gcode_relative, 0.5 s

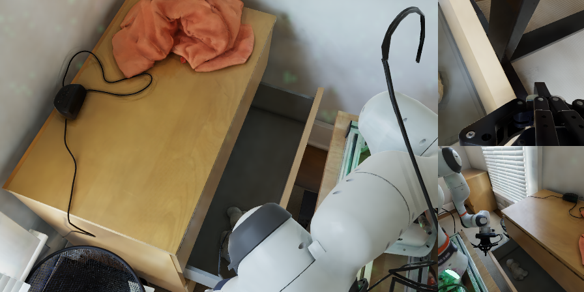R 157 192 -271, -45 -47 -76, -86 47 21, 0. Camera 226 430 1001, 15 -44 -89, -94 -33 0

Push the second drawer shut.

G91 G1 X59.4 Y3.2 Z-1.0 A-7.1 B-10.4 C3.3 S0.6
